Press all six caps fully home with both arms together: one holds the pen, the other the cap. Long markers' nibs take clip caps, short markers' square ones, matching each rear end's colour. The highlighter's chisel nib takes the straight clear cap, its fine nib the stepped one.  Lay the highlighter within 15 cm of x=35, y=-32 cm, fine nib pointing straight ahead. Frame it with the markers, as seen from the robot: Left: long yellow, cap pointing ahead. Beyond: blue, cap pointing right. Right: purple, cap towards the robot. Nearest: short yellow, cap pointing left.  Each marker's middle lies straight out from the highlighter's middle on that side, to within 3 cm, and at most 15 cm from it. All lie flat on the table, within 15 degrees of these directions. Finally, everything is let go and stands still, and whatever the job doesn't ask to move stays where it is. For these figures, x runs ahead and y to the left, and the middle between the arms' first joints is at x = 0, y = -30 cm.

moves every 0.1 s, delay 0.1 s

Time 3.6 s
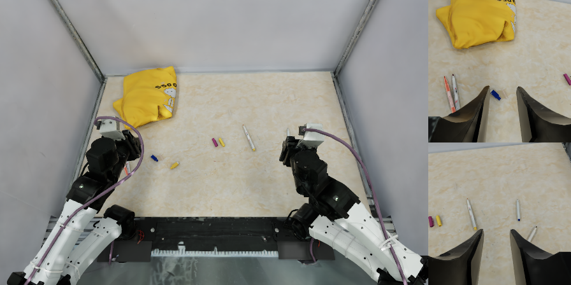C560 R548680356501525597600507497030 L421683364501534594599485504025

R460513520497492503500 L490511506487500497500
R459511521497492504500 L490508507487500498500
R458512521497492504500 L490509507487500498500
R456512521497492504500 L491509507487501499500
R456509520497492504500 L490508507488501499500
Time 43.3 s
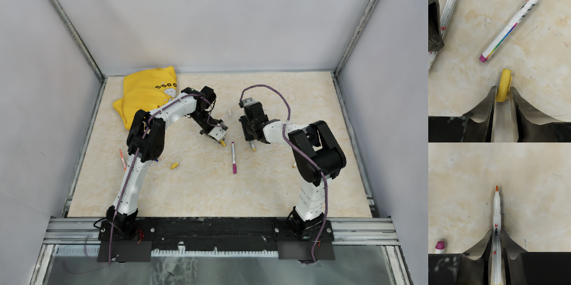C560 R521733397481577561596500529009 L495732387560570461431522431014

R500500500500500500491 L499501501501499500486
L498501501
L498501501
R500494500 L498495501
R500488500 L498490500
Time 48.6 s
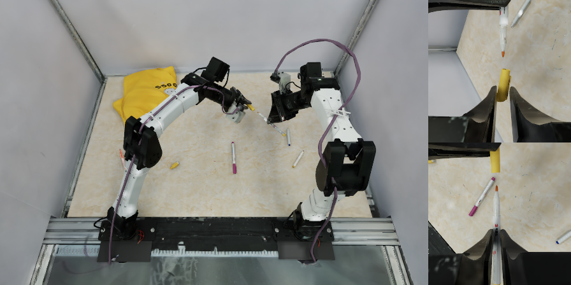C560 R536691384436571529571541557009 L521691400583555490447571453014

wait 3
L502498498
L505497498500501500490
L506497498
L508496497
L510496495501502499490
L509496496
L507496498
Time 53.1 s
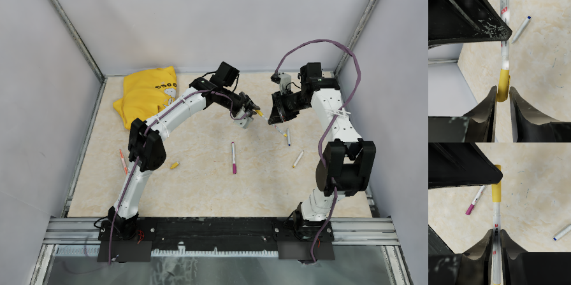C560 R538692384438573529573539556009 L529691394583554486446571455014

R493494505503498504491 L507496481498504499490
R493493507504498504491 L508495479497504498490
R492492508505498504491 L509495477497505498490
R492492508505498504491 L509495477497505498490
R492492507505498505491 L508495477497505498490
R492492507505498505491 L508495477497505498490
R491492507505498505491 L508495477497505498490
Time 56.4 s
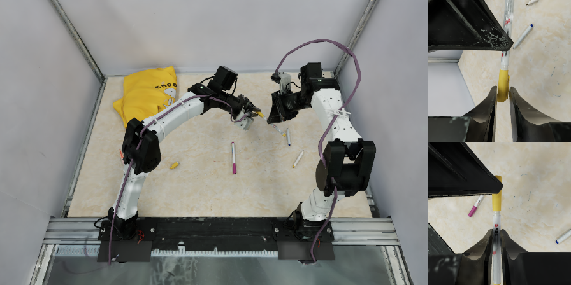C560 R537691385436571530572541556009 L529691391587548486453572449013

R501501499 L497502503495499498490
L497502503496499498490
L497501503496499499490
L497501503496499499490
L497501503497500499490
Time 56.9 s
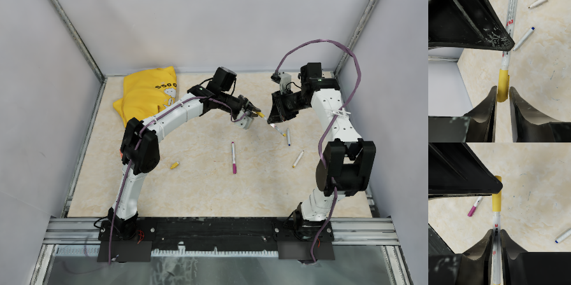C560 R537691385436571530572541556009 L529691391588546486455571446013

L497501503
L497501503
L498501503
R502501499 L499502503
R502501499 L499502503
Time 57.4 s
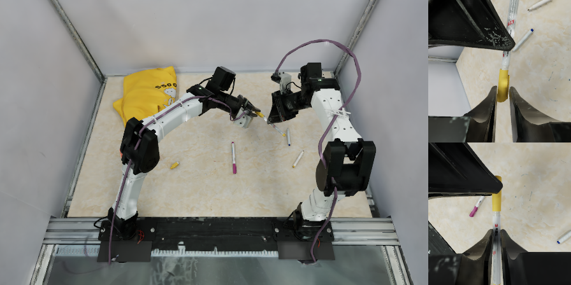C560 R536691385436571529572542556009 L529691391588544485455570445013

R502502499 L499502503
R502502499 L500502503
R502502499 L500502503
R502502499 L500502503
R502502499 L500502503
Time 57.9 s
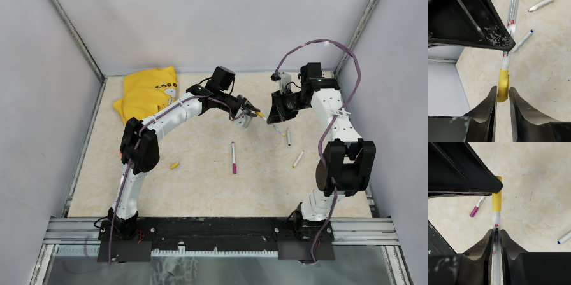C560 R536691385435571529571542556009 L529691391588544484455570444013

R502502499 L500502503
R502502499 L500502503
R502501499 L500501503
R502501499 L499501503
L499501503
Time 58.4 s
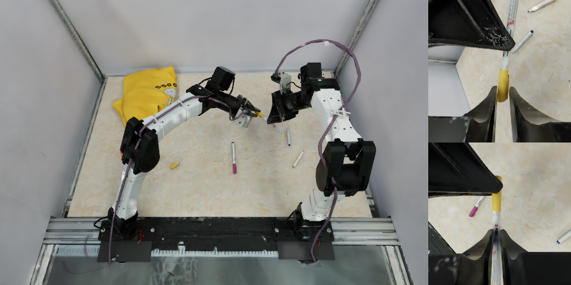C560 R536691385436571529572542556009 L529691391589543484455570444013

L499501503
R501501500 L500500502502499502490
R501500500 L500500500503500503490
R500499501501500500491 L502499498502501502490
R499498503 L503499495502502501490
R499498503 L503498495
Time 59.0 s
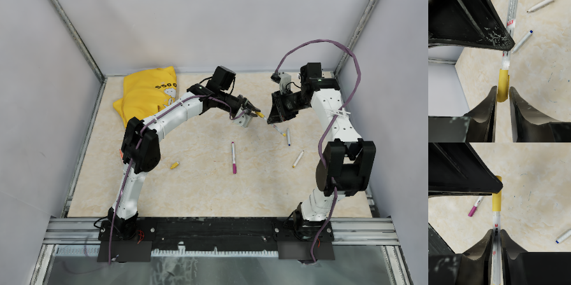C560 R537691385436571530572541556009 L529692391588544483455570444013

R498497504502499501491 L504498492502502501490
R498497506503499501491 L506497490502503500490
R497496506504499501491 L507497488501504500490
R497496506503499501491 L507497488501504500490
R497496506503500501491 L507497488501504500490
R497496506503500501491 L507497488501504500490
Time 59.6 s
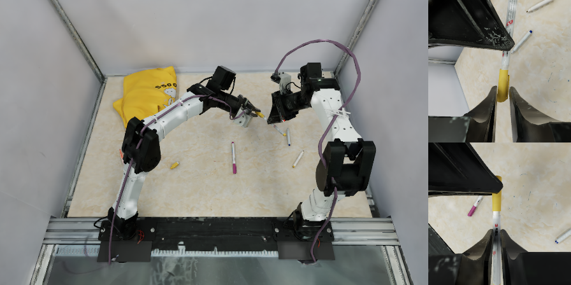C560 R537692385436571530572541556009 L529692391588544483454569444013

R497496506503500502491 L506497488501503500490
R497496507503500502491 L506497489501503500490
R497496507504500502491 L506497490501503499490
R497495507504500502491 L506497491501503499490
R497495507504499502491 L505496491
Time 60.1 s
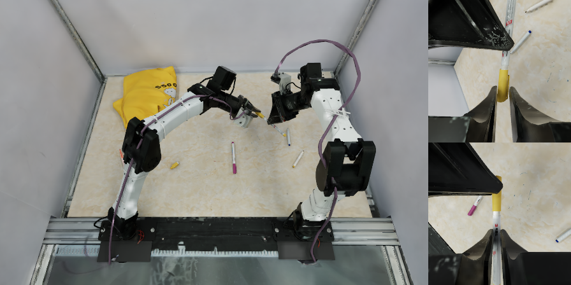C560 R537692384437572529572541556009 L529692391588545483454569445013

R497496507504499502491 L505497491
R497495507504499502491 L504496492
R497496507504499502491 L503496493
R497495506503499502491 L501497495
R497496506503499502491 L501497495
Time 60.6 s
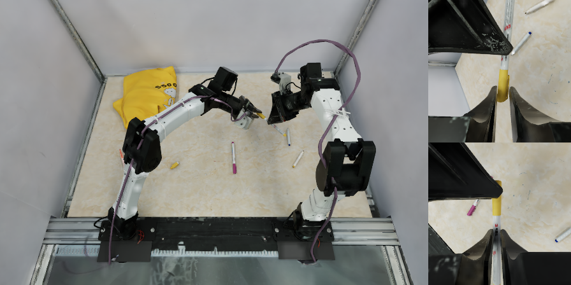C560 R537692384437572529572540556009 L530692390587545482453570446013

R497496506503499502491 L501497495
R497495506503499502491 L501497495
R497496506503499502491 L501497495
R497496506503499502491 L501497495
R497496506503499502491 L501497495
R497496506503499502491 L501497495
R497496506503499502491 L501497495
R497495506503499502491 L501497495
R497496505502500502491 L500497498500500499490
R498497504 L498498500
R499498502501500501491 L497498503500499500490
R499498502 L497498503
R499499501 L495499505501498500490
R500499499499500501491 L494499507501497501490
R500499499 L494499507501497501490
R500499499 L494499507
L494499507
L494499507
L494499507
L495499507
L495499506
L495499506
L495499506
L495500505
R500501498 L496501505
R500502498 L496502504
R500503498 L497503504
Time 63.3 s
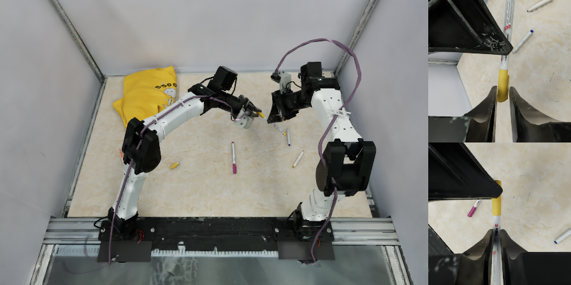C560 R537691385436571530572540557009 L530691391588546484453571447013

R500503498 L497503504
R500503498 L497503504
R500503497 L497503503
R501503497 L497503503
R501503497 L498503503
R501503497 L498503503
R501502497 L498503503
R501502497 L498502502
R501502497 L499502501
R501502497 L500502501
R501502497
R501502497
R501502497
R501502497
R501502497
R501502497
R501502498
R501502498
R501502498
R501502498 L500501501500500500515
R501502498 L500501501500500500515
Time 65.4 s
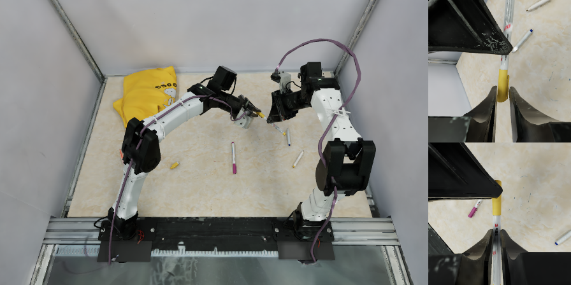C560 R536691385436570530571541557009 L529691391588546484453570446013

R501502498 L500501501500500500513
R501501499
hold
hold
hold
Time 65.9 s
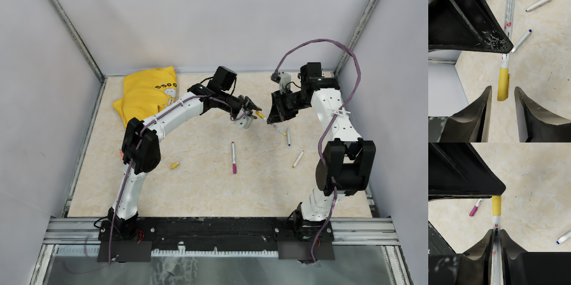C560 R536691385435571529571542556009 L529691391587546484453570446027

L497498501
L493495500
L482489500501499500500
L472484500
R495504500501502498491 L459480506500494500500
R490506500502504497491 L450476512499489499500
R491506501502505497491 L456479512498490499500
R480507500504508496491 L461479514498488498500
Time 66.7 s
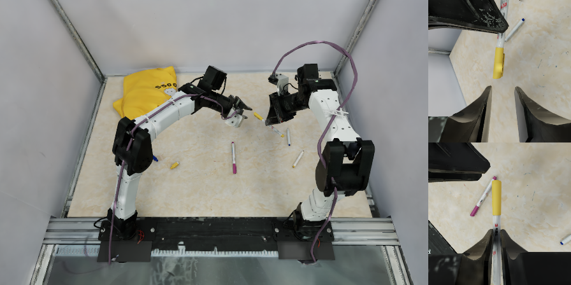C560 R534693383436572528572542555009 L518692393587548488455566440027

R472508501506511494491 L465480515499487498500
R466512500506513493491 L461484515498485499500
R463511503507515493491 L458481520499483499500
R465511509508518493491 L456477523500481498500
R470511511508518494491 L461478521501483498500
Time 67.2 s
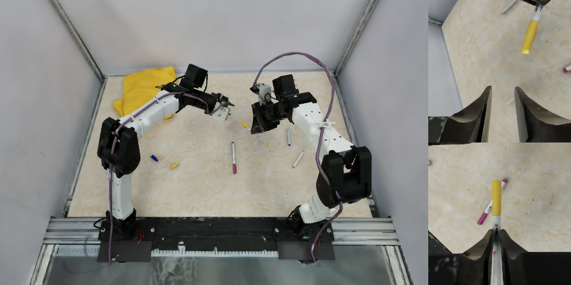C560 R522698379443576531577537552009 L505693397587550497463561430027

R469510511508519494491 L460480518500483498500
R468510511509519494491 L458481517500482498500
R469509511509519494491 L458483515500482498500
R467512510508519494491 L457483514500482498500
R468517511507520494491 L459482513500482498500
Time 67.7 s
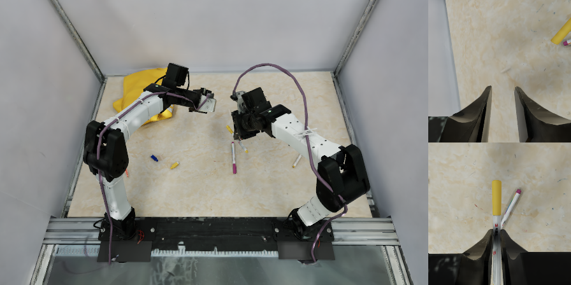C560 R506703376455579542587526543009 L488692404585551514480556419027

R470520511506520494491 L463482510500484498500
R468519511506520493491 L461483509500483499500
R466515512508520494491 L460484509500483499500
R462511513509520494491 L457485509499482499500
R460508513510520495491 L456485509499481499500
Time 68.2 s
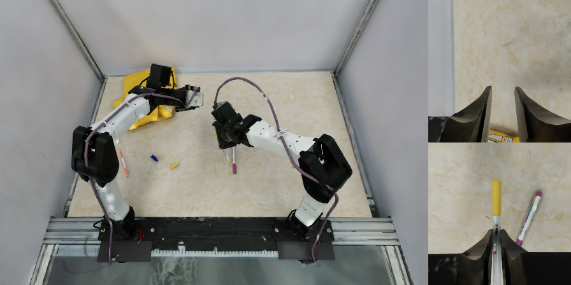C560 R492713373471583548594515530009 L473692407580554528496550414027

R460508513510521495491 L456486507499481499500
R467508512509520495491 L461487505499483499500
R470511509508520493491 L461488502499482499500
R471513506508519492491 L459488500498481499500
R474512506507518492491 L461490498498482499500
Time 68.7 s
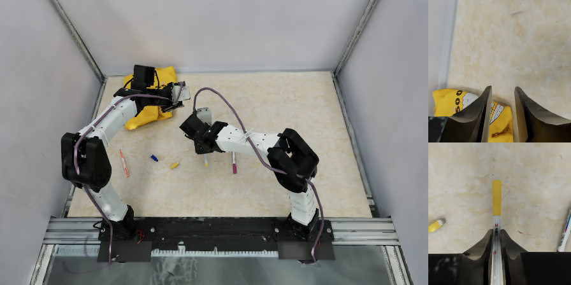C560 R475718373484581556598508517009 L458692409572557541515544412027

R479517504507516492491 L457489498498481499500
R486521504506515492491 L455491496497479499500
R495517506506513494491 L464492496498483499500
R501518507506510495491 L466493493497484499500
R506517508506507496491 L471494492497485499500
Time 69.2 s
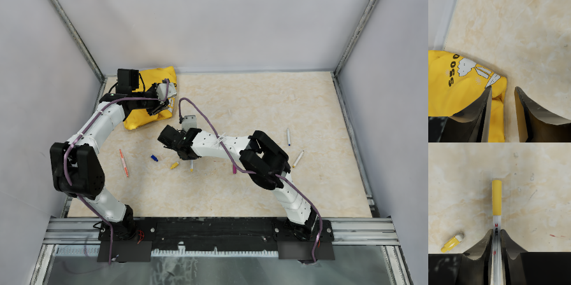C560 R464726371496581559600501505009 L443692408562559552535539415027

R505517510506506497491 L470496491496485499500
R505518509505504497491 L475496492497487500500
R506518508505504497491 L479494492498489500500
R506515507505503497491 L482495492498490500500
R505511508505503497491 L483495492499491500500
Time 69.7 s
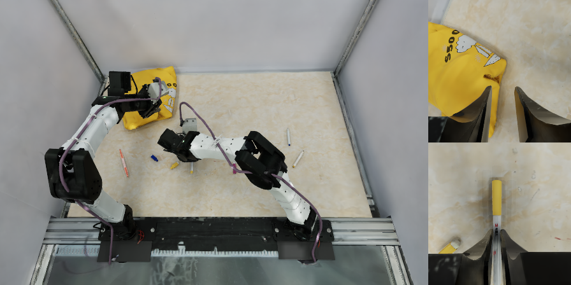C560 R464730372498580560600500502009 L435693406554562556547533418027

R505510508505503498491 L484495493499491500500
R506510508505503497491 L486495494500492500500
R506511507505504497491 L487494494500493500500
R506510507505503497491 L486494494500493500500
R506510508505503497491 L487493495500494500500
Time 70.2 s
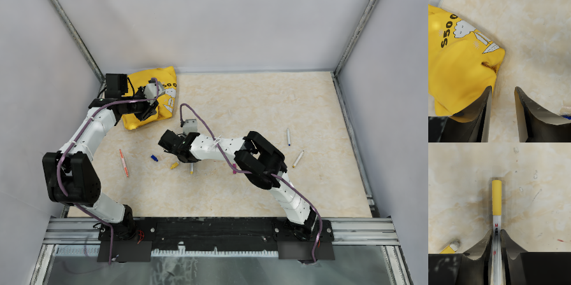C560 R464731372498580560600501502009 L431694404549565558554530421027

R507510507504503496491 L490493496501495500500
R507510506504503496491 L493493497502497500500
R508509506504503496491 L495492498503498500500
R507509506504503496491 L495492499503498500500
R507509505503503496491 L496491499503498500500
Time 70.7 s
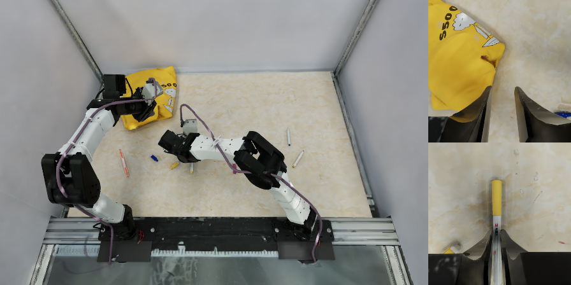C560 R464732373498579561600501501009 L429694403548566558556528422027

R506508503502502497491 L496491500503498500500
R505507500 L498494501
R504506498 L499498501
R504505497 L499501502
R504505496498500498491 L500501502
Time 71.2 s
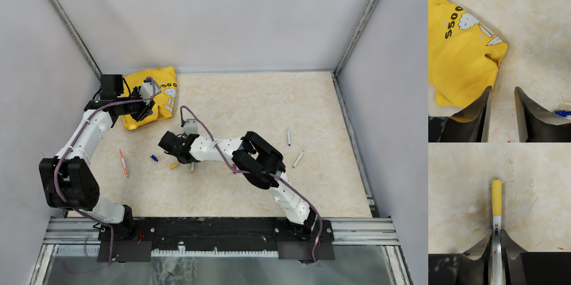C560 R465732375501576565600500499009 L428692402547564561558530424027

R503505496498500498491 L500500502
R503505496498500498491 L500500502
R503505497498499498491
R503505497497499498491
R503504497497499498491
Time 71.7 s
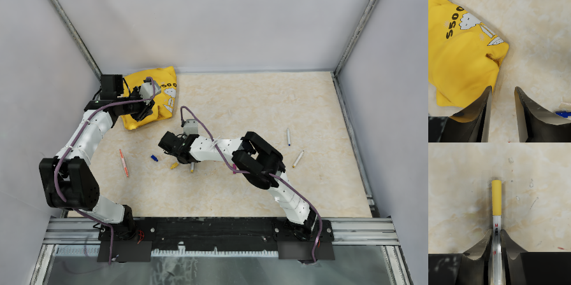C560 R465732375501576565600500498009 L428692402546564561558530424027

R503504497498499498491
R503504497
R502504497
R502503497
R502503498
R502503498
R502503497
R502503498
R502503498
R502503498
R502502498
R502502498
R502502498
R502502498
R502502499
R501501499
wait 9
R501501499499500499515
R501501499499500499515
R501501499499500499513
R502500501
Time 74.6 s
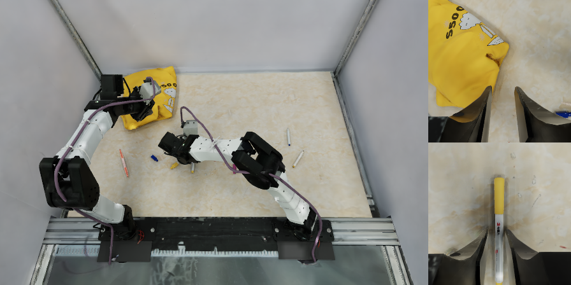C560 R464733374500577564600500499021 L428692403546564561558530424027

R502500500
R502499500
R502500500
R503500501
R503500501
R503500501
R502500500
R502495500
R502490500
R502478500 L502502497499500501500
R502467501 L503504495498500501500
R507459503502502500500 L508510486494499502500
R510452507505503503500 L513514478491498503500
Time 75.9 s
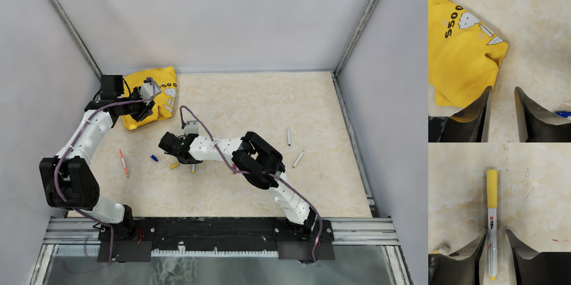C560 R468733371505580559600494500022 L428693402546565561558530424027

R518451511509506506500 L514516474490497504500
R528451512511508508500 L515515472490496504500
R531451516513510510500 L511509474492495504500
R529451522516512512500 L510507473492494504500
R525451525518512514500 L511507472491494504500
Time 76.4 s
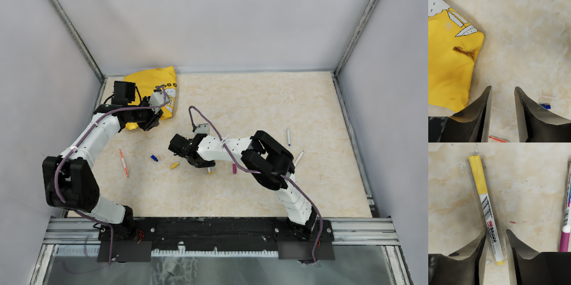C560 R483733365515583554599484498022 L434701394543574552558522421027

R519452527519512515500 L511507473491494504500
R518450530521512515500 L510508474491494504500
R517449533523513516500 L508508474492494504500
R520451532524513515500 L508508475492494504500
R523453532524514515500 L509508473492495504500
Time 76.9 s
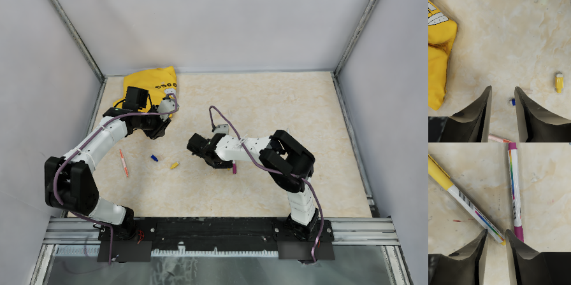C560 R500731363522583552598481490022 L439707385538581544559515421027

R524454532524514514500 L510508473492495504500
R525455533524514514500 L511509472491494505500
R526456533525513513500 L510509473492494505500
R526457533525513512500 L509508474492494505500
R526457534525513512500 L507510475492494504500
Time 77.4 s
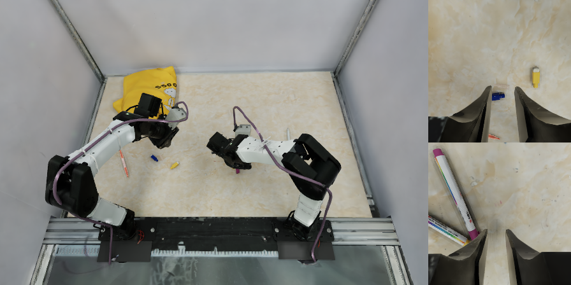C560 R518729362528581552596481478022 L444712376534587535561509421027

R527457534525512511500 L507512474491494505500
R529458534525512510500 L509515473490494505500
R525459533525510508500 L509515474491495505500
R526460534525510507500 L506517479492495505500
R528461534525510506500 L502517483493495504500
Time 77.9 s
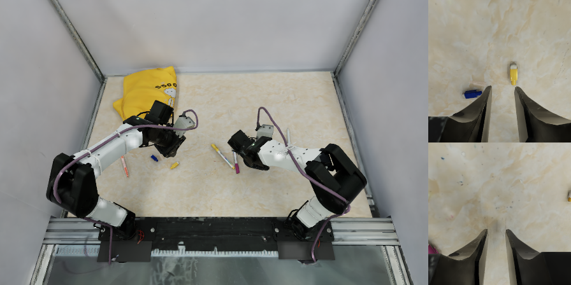C560 R534728361533579552593484466022 L448717368530592527563503422027

R533461533525510506500 L501516487495495504500
R535460533525511505500 L501514491497497503500
R536459534525510505500 L502512495499498503500
R536460534525510504500 L502510499
R537461533524509503500 L501507501
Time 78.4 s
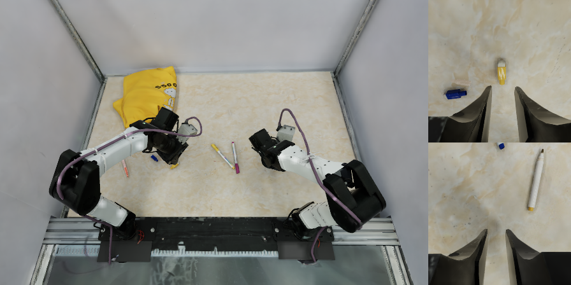C560 R551727360539577551588485455022 L449723363526594522565499424027

R534462533524508503500 L501504501
R530463534524507503500 L501501502
R523463534523505502500 L501500502
R518466534523504502500
R514468535523503502500
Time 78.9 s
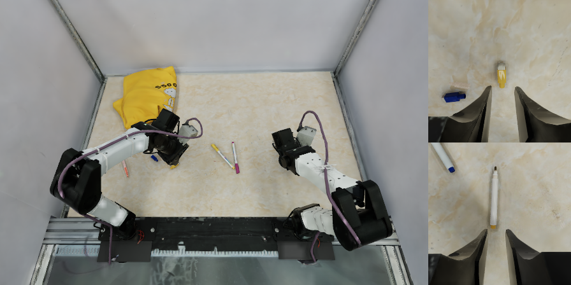C560 R566726359544575549583486446022 L449724363526594522565500424027

R512469535523504502500
R511468536523504501500
R508466537524503501500
R506464537524503500500
R504466536524503500500
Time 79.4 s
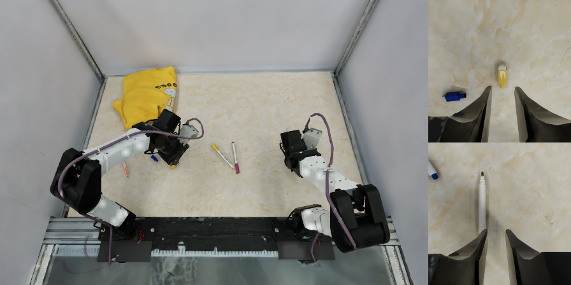C560 R570729358545575548582487445022 L449724363524594523566501425027

R502467537524503500500
R503470536523503501500
R503470536523504501500
R503468536523504501500
R502466537523504500500
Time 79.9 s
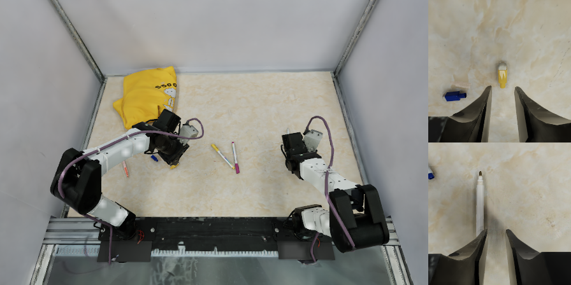C560 R571731358544575549583488445022 L449724363524594523566502425027

R502465536522504500500
R502465536522504500500
R502465535521504500500
R502465535521504500500
R502466533520503500500
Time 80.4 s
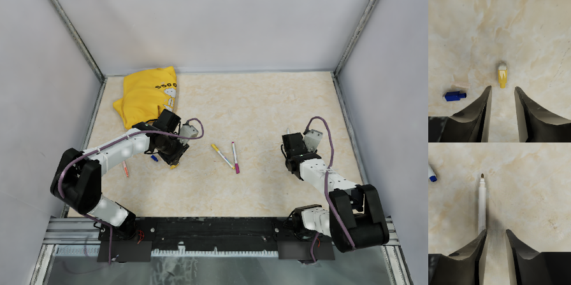C560 R571731359544574551583489445022 L449724363524594523566502425027

R502468531519503500500
R502472526516503500500
R501480519511502499500
R500490511506501500500
R500497504
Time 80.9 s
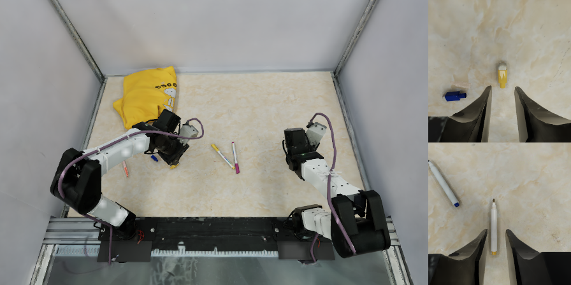C560 R572723367546565561581498441022 L449724363524594523566502425027

R499501501
R499502499
R499502499
R499503498
R499503498
R499503498
R499503498
R499503498
R499502499
R499502499
R498509498 L500507501
R497516497498499501500 L500513501499500499500
R497522497 L500519501
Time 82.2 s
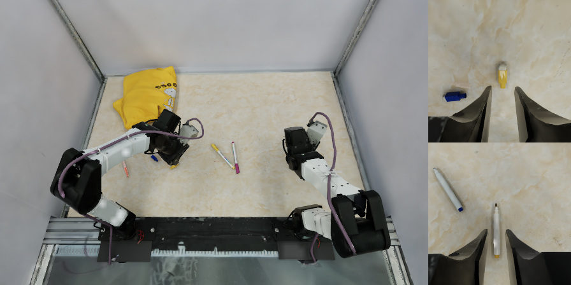C560 R572722368546564562581499441022 L449724364524594523566502425027

R497526496 L499520499
R497523496 L499517500
R497518499 L500513501
R497514500501499502500 L501511502
R497511500 L500508501
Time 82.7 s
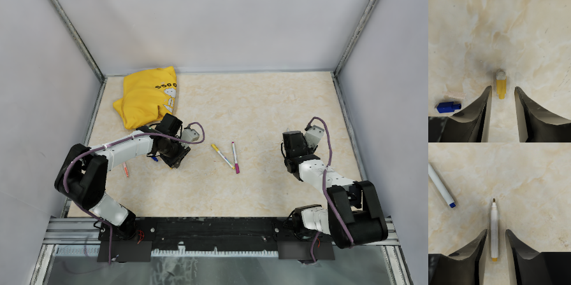C560 R571729367546565560581497441022 L449731363524594522566501425027

R497512499 L500509501
R498513498 L499509500
R499516497 L499511499
R499514496 L498510498
R499510497 L499506499
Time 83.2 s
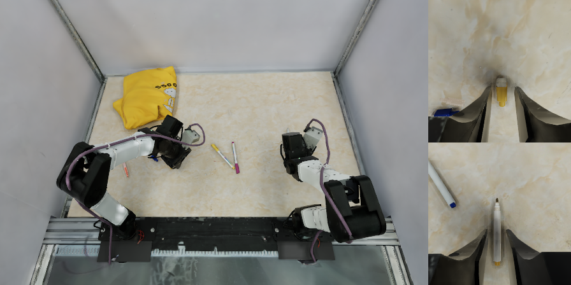C560 R571732368545565561581498442022 L450733364525594522566501425027

R499506497 L499504499
R499506497 L499502499
R499507496 L498502499
R499507496 L498503498
R499506496 L498502498
